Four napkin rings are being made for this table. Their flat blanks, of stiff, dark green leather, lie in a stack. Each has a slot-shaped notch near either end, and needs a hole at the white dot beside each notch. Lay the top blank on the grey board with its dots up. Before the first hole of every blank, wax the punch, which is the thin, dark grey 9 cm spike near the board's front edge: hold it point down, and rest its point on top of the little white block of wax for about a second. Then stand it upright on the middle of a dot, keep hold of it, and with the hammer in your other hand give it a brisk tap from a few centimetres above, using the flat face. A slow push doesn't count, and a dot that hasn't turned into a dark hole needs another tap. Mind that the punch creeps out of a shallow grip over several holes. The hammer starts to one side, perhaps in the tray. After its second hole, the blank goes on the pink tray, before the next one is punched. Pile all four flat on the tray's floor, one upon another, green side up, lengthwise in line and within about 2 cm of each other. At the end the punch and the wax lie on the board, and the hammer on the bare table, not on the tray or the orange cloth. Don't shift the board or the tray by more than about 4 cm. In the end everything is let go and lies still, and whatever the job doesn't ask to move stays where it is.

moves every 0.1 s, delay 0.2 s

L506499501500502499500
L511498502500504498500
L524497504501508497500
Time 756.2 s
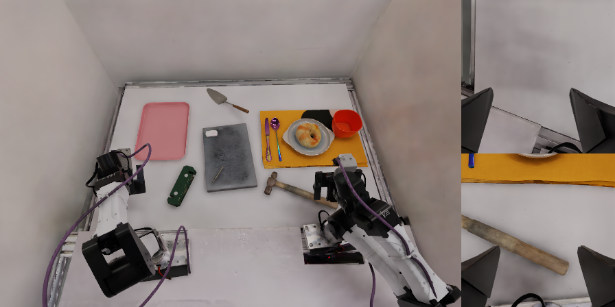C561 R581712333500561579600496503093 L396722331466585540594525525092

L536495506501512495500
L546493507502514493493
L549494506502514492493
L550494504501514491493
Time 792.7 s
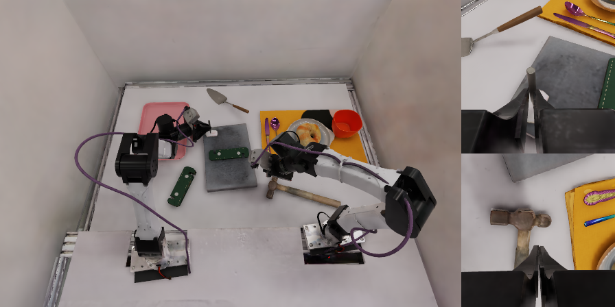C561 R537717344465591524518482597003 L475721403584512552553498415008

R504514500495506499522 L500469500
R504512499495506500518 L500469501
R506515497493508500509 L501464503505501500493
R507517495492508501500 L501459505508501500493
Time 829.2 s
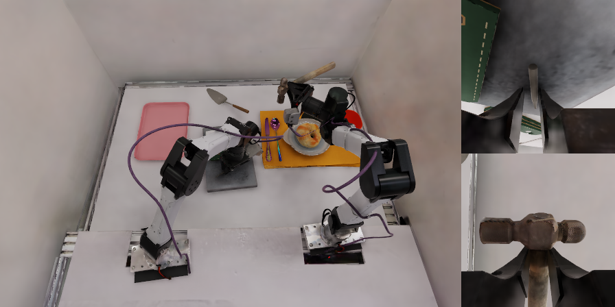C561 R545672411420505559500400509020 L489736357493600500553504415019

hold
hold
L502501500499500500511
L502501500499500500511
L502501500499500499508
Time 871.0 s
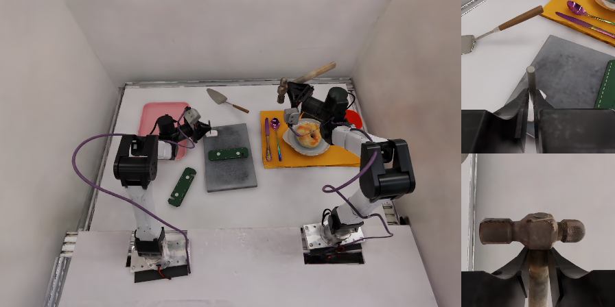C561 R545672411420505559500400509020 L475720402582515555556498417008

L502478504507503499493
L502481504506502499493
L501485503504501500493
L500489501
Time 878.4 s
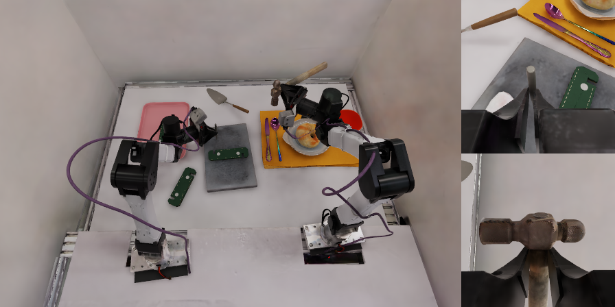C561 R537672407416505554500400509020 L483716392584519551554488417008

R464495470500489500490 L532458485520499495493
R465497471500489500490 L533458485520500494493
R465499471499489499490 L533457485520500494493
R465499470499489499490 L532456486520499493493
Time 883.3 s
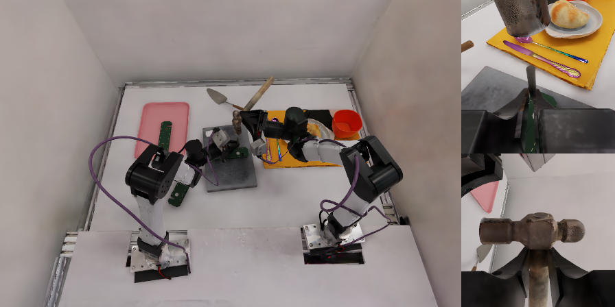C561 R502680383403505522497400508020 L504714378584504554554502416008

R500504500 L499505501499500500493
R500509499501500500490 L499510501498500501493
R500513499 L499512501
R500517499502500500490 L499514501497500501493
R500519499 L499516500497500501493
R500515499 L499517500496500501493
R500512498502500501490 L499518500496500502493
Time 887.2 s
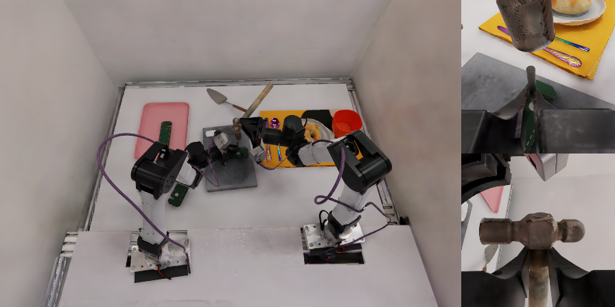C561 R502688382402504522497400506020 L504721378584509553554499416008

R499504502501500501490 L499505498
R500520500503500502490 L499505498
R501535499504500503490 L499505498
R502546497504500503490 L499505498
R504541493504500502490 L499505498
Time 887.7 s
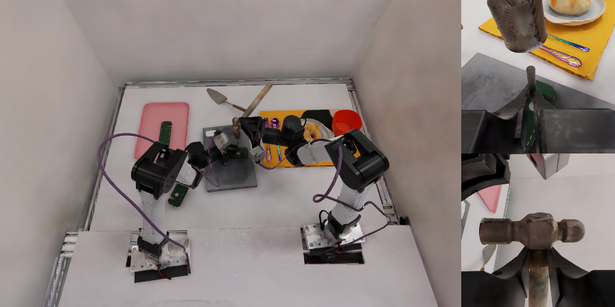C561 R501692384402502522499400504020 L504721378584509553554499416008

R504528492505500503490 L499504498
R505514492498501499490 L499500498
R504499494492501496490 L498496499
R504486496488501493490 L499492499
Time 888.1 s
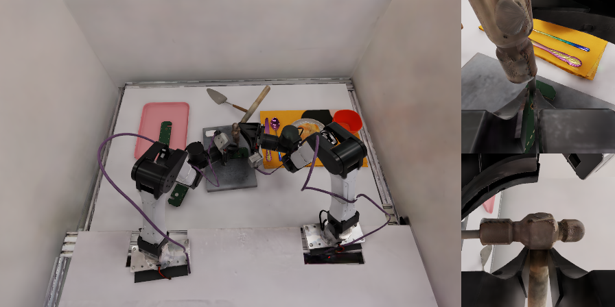C561 R501696383402493521505400493020 L504721378584509553554499416008

R504486496489501494490 L499492498
R503473496492501495490 L499493498
R502468498493501496490 L498493499
R501467500492501496490 L498493499
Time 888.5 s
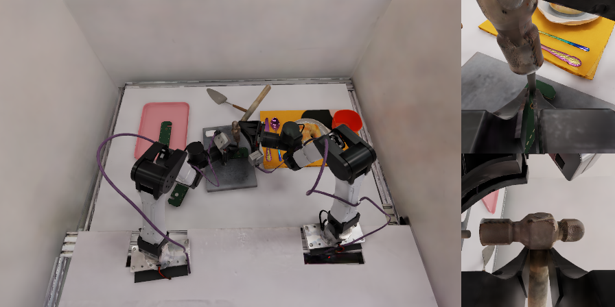C561 R501692383402499521501400500020 L504721377584510553554498416008

R501449501495501498490 L499478499
R501438500 L499463499
R502448499 L499461499
R503461498497501499490 L500465501
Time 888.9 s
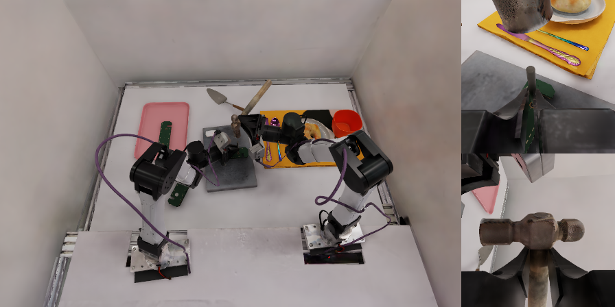C561 R501683383402503521498400505020 L504720377584511553554497416008

R496477498496501498490 L499474501503500499493
R490486498495501497490 L497477502
R476489498496501498490 L488475503505500499493
R466488497 L481472503507500498493
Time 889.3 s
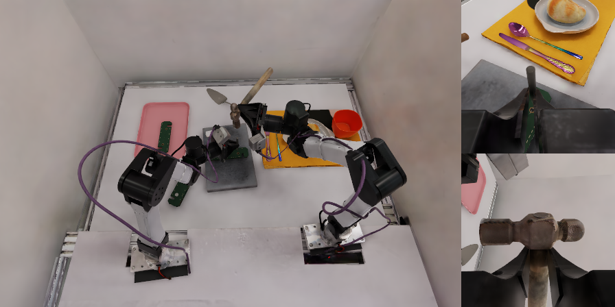C561 R500671383402503521498400505020 L503713376584512553554497416008

R459492499499501499490 L470478504509501498493
R457501503 L464487500508501498493
R467513506497503498490 L463491498509503499493
R479516508498504498490 L468488497510504498493
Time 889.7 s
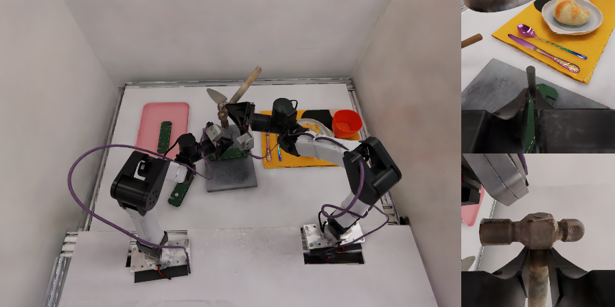C561 R488668381402504519497400505020 L496710378583511555556497417008

R491512507499504499490 L480483498511504498493
R497507507501504501490 L489486497511505498493
R500503506502503502490 L495490497510504499493
R500503503503502503490 L497493497509504499493
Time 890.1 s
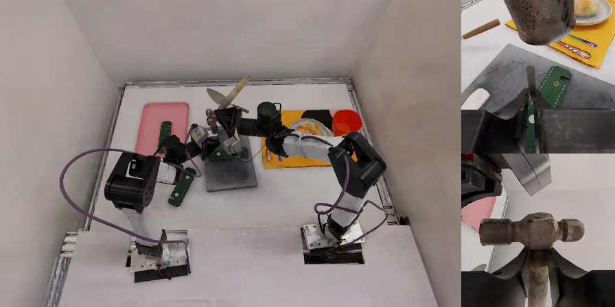C561 R481675381402509519493401509020 L485711378582509556557498418008

R501504501502501503490 L497497498507503500493
R501505500502501502490 L497502500505502500493
R502506498 L499503500505501500493
R503507498 L501505500504501500493
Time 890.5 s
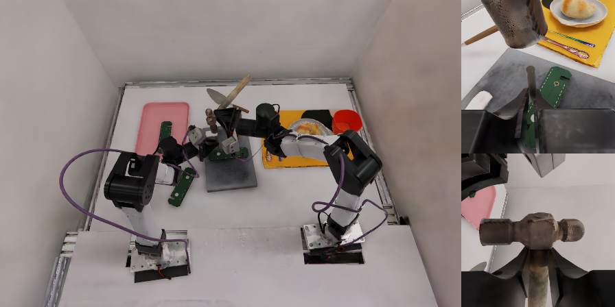C561 R480677383403508521494401508020 L484710377584506554554501416008

R503508498 L501505500504501500493
R503507498 L501503500505501500493
R503505498 L500503500505501500493
R503504498 L500500500505501500493
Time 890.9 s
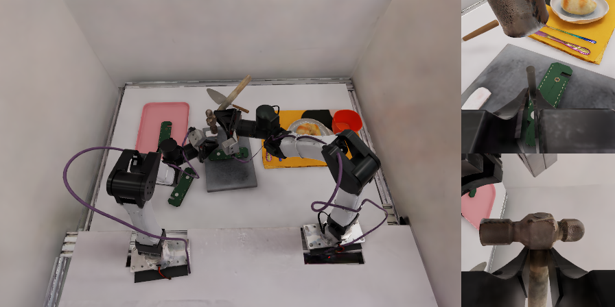C561 R480678383403507521494400508020 L483713377584506554554500416008

R503503498 L500498500505501500493
R503503498 L501496500505501500493
R502503498 L501496500505501500493
L500497500504501500493
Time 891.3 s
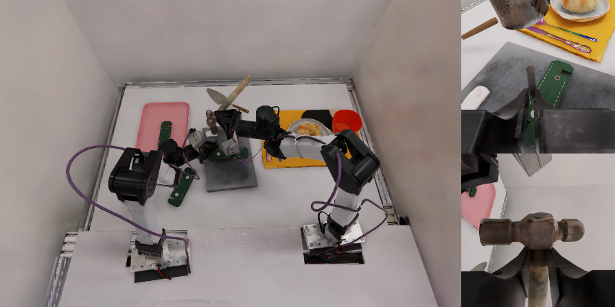C561 R480679382403507522495400507020 L484714377584506554554501416008

L500497500504501500493
R500498500 L500498500503501500493
L500498500
hold
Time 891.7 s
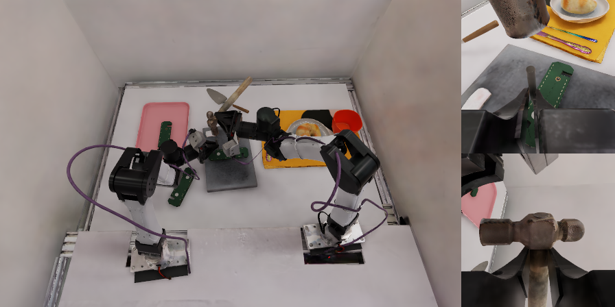C561 R481680382403506522495400507020 L484714377584505554554503416008

hold
hold
hold
hold
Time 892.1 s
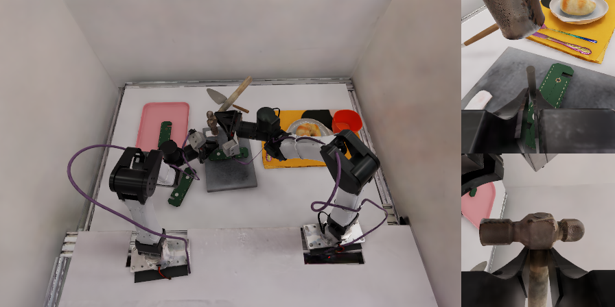C561 R481679382403506522495400507020 L484713377585504553553504415008

R500505500 L499506500498500500493
R500510499500500501490 L498511501496500501493
R500514499 L498513501496500501493
R499516499501500501490 L499510500496500501493
R499514500 L500508500497500500493
R499509500 L500506500
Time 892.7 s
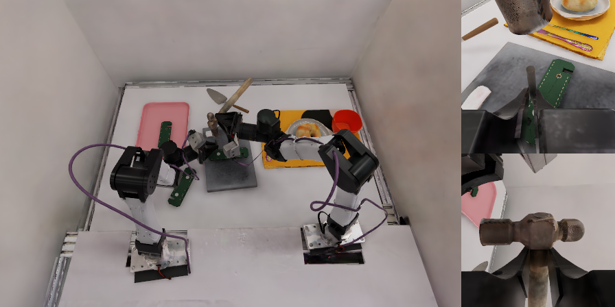C561 R481682382403506522495400507020 L483716377584505554553503416008

R499505500502500502490 L500507500
R499504500503500502490 L500505500498500500493
R499507500502500502490 L501503500
R499507500 L501502500
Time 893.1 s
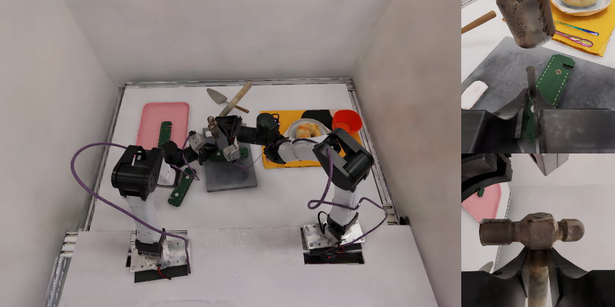C561 R481686382403506522496400506020 L483718377584507553554501416008

R499504500
hold
hold
hold
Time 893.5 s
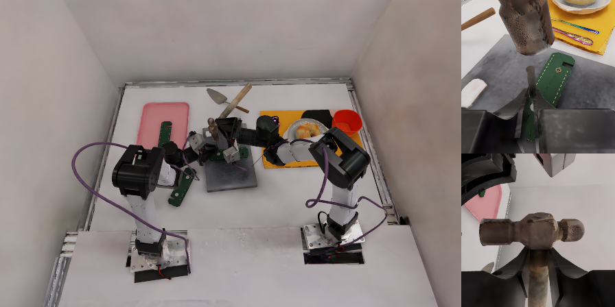C561 R481688381403505522496400506020 L483719377584507553554500416008

hold
hold
hold
hold
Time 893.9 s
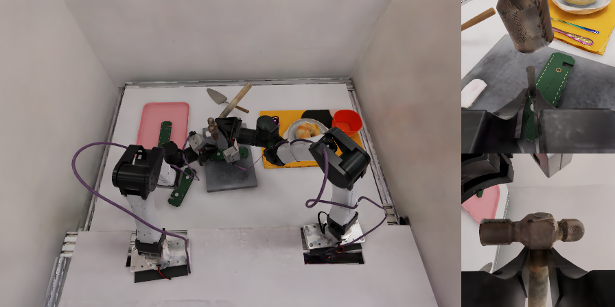C561 R481687381403504522497400505020 L483719377584507553554500416008

hold
hold
hold
hold
hold
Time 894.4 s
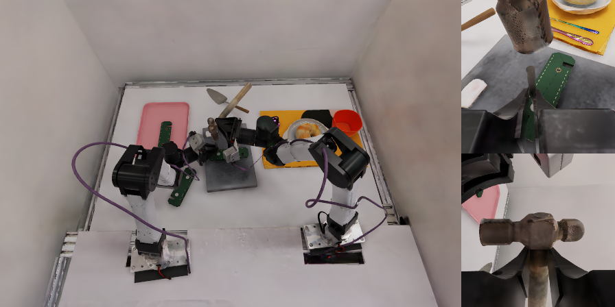C561 R481687381403504522497400505020 L483719377584507553554500416008

R500500501 L500502501498500500493
R499500502 L500504501
R499500502 L500506500497500500493
R499500502 L500508500497500501493
R499498502 L501507500497500501493
R500496502 L501507500497500500493
R500496502 L500507500497500500493
R500496502 L499506501
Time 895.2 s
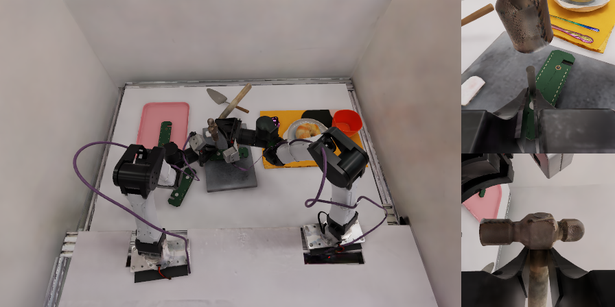C561 R480688382403505522496400505020 L483721377584508553554499416008

R499493502 L500504501
R499489502 L500504501
R500504501501500501490 L500504501
R500519501503500502490 L500504501
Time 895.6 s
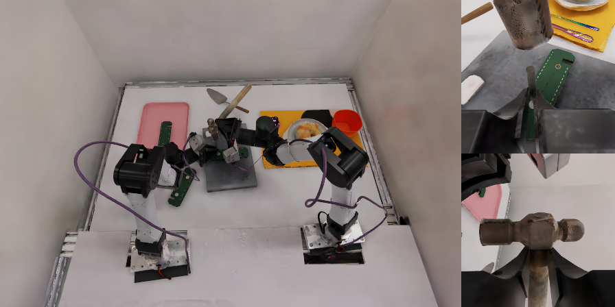C561 R480688382403505522496400505020 L483721377584508553553499415008

R501533500504500503490 L500504501
R502546499504500503490 L501504500
R504543496503500503490 L500504500
R504530496504500504490 L500504500
R504515496498500498490 L499500500
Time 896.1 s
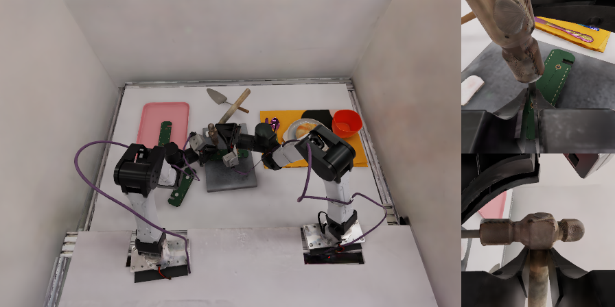C561 R480697382402500522500400502020 L483721377584508553553499415008

R504501497494500494490 L499496500
R503487498491500491490 L499492500
R503487498491500491490 L499492499
R502473498493500493490 L499492499
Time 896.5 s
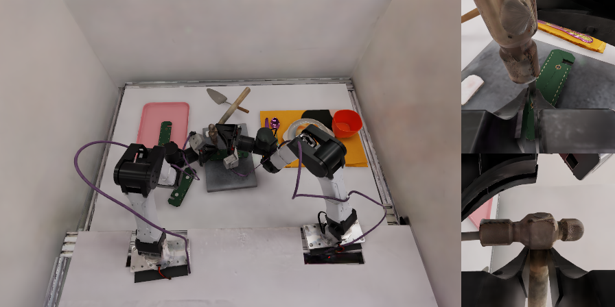C561 R480696382403496522504400498020 L483721377584509553553497415008

R501461499495500495490 L499492499
R500456500495500495490 L499492499
R500438501498500498490 L499477499
R500426500 L499462499
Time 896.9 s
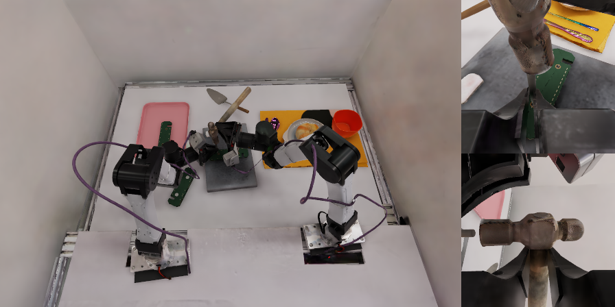C561 R480693382403504522497400505020 L483721377584510553553496416008

R507441502 L499460500
R513460503500502500490 L500465501504500500493
R526481508499504499490 L500474502503500501493
R536494514497506498490 L500477501
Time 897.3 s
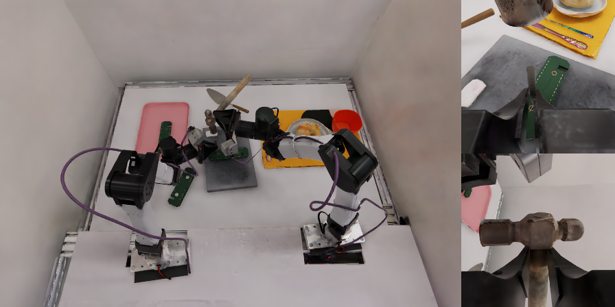C561 R479677383403503522497400504020 L483714376584511553553495416008

R546494518498508499490 L502476499501500506493
R551491516499508500490 L504475497501500510493
R549487512500507500490 L506483493498500516493
R546485509501505501490 L509495487493501520493
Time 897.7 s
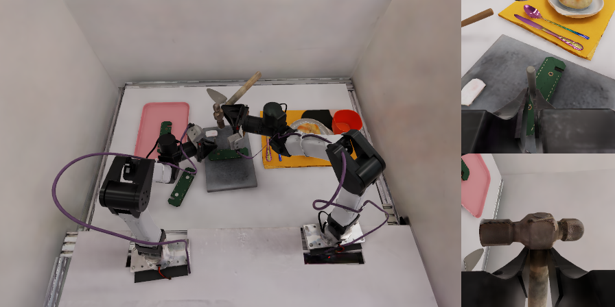C561 R489677389405506530496400507020 L482711375584515553554492416008

R544486507501505501490 L509506483489501523493
R544489507500505501490 L507512482487501525493
R544491508500505500490 L505513481487501526493
R544490509500505501490 L504512480487501527493
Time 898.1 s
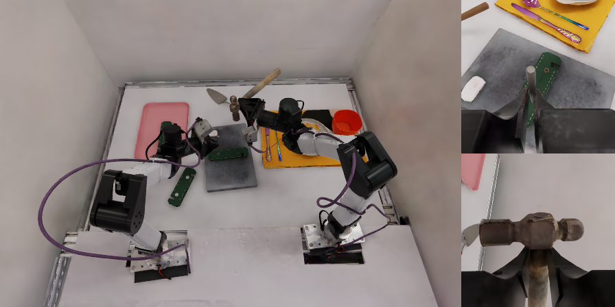C561 R503675395408506539497400508020 L485708373580533550554495416008

R545490509501505501490 L503509480488501527493
R544491508500505500490 L502507480489501526493
R543491507500504500490 L501507480489501526493
R542490507501504500490 L501510480488501526493
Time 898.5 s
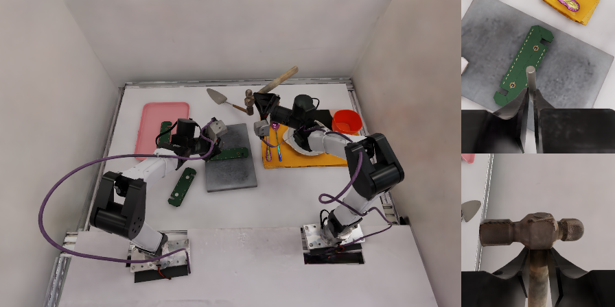C561 R516675402412506547498400508020 L487712367569558542555495416008

R542490506501504500490 L501514481487501526493
R542492506500505500490 L500516481486501527493
R542493506500505500490 L498517483486500527493
R541493506500504500490 L498516485487500526493
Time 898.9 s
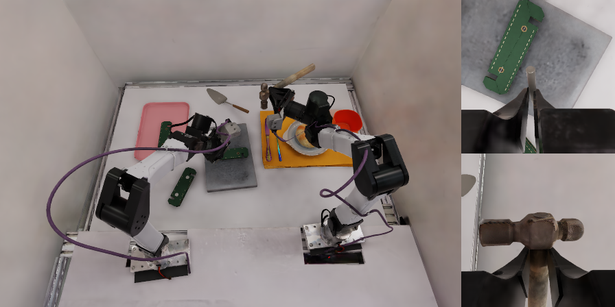C561 R530674408416505554499400508020 L488713362554578532554497416008

R533494503499503500490 L498517485487500526493
R525494501 L498517485487500525493
R511494497 L498516484486499525493
R503493494 L498515484486499525493
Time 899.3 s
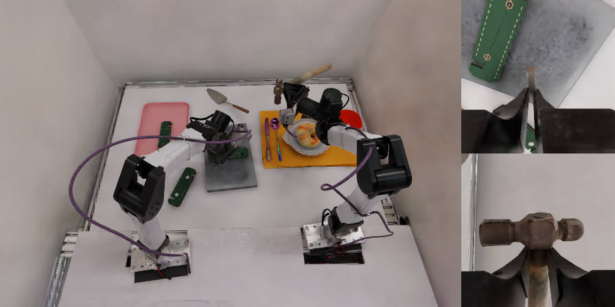C561 R543674413421505561500400508020 L488718358533593519553499415008

R499493494 L497515484486499525493
R499492494 L497515483486499525493
R500492495 L496515483489499522493
R500492495 L495515484491499519493
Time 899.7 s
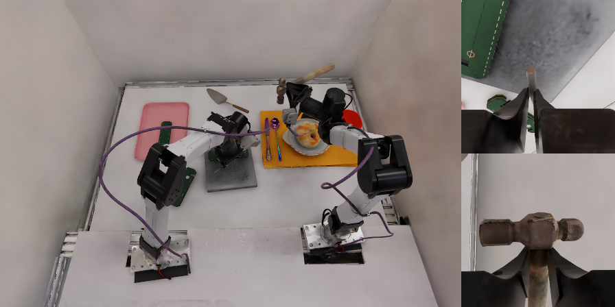C561 R545674413421505560500400509020 L489724356511599506553499415008

R501492496 L495515487494499512493
R501490497 L497514492497499507493
R501490498 L499511495499500504493
R501492500 L500511496
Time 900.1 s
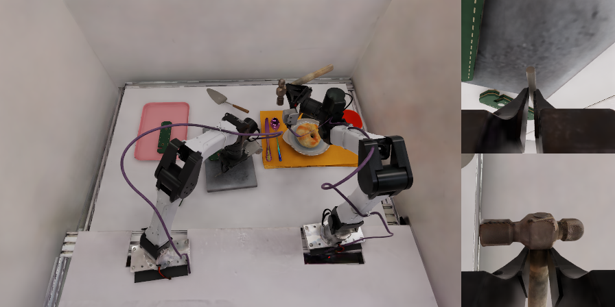C561 R544675412419506559500401511020 L488729353495600496554499416008

R500495501 L500514496
R500498502 L501516496
L501517496
L502514497
